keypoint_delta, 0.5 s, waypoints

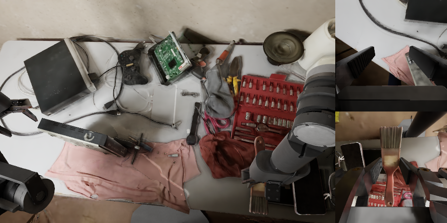R 185 611 16, 5 98 -17, -99 8 12, 38. L -497 595 186, -1 99 -13, 81 8 59, 74. Camera 734, -8 93 35, 100 9 0

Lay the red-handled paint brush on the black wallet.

R565572469488498495523497490 L500500500
